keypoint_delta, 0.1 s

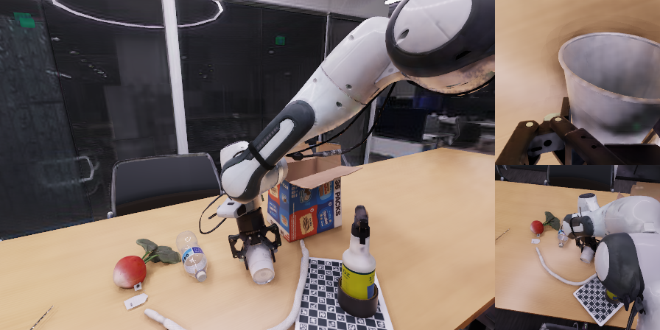R 29 470 573, 20 97 -15, 97 -18 14, 75. Camera 501, -1 29 96, 100 2 0

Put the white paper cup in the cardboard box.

R500502501504500501495502500
